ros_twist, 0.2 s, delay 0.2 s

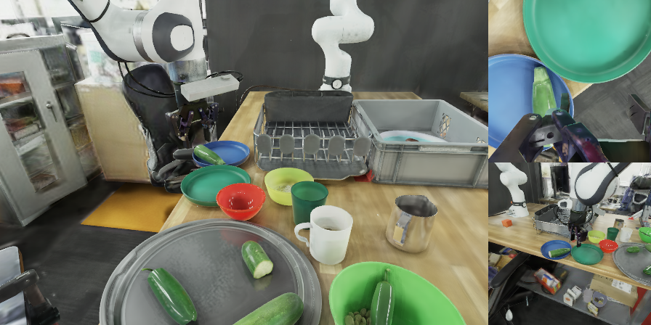R 621 275 113, 1 3 -100, -100 0 -1, 61. Camera 291 -353 408, 54 70 -46, 77 -63 -5

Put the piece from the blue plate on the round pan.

twist: {linear: {x: 0.065, y: 0.076, z: -0.039}, angular: {x: -0.01, y: 0.02, z: 0.00}}
gripper: {position: 0.061}
